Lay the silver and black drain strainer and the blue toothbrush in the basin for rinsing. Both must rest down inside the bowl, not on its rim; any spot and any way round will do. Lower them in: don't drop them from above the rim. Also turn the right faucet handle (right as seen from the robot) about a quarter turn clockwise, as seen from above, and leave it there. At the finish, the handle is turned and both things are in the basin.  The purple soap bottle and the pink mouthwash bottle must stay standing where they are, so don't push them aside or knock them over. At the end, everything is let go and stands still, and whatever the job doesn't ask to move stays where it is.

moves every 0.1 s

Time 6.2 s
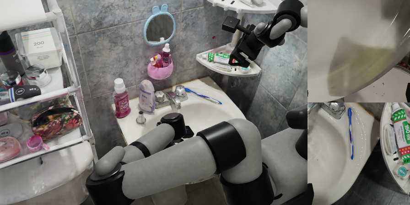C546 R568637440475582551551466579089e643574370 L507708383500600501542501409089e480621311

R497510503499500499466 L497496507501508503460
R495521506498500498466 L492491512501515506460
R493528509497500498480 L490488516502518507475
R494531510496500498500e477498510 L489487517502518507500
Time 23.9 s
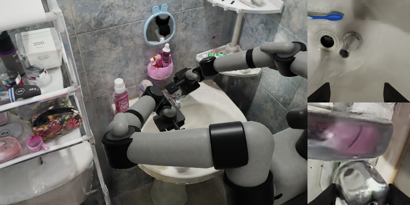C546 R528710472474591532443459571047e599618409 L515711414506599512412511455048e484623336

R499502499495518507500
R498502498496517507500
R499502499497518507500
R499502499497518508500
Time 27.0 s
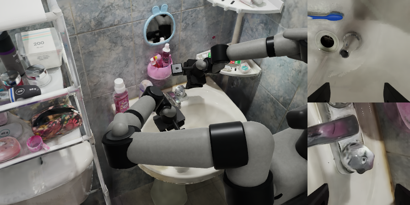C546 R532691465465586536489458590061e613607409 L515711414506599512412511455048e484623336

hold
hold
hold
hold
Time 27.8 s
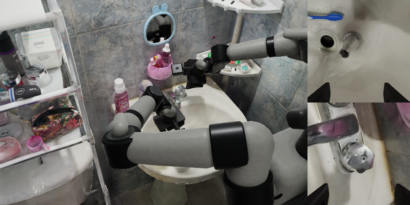C546 R532691465465586536489458590061e613607409 L515711414506599512412511455048e484623336

hold
hold
hold
hold
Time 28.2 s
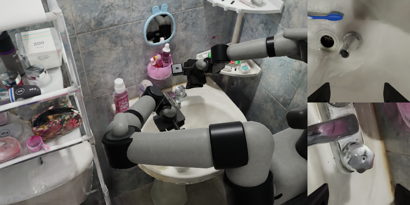C546 R532691465465587536489458590061e613607409 L515711414506599512412511455048e484623336

done
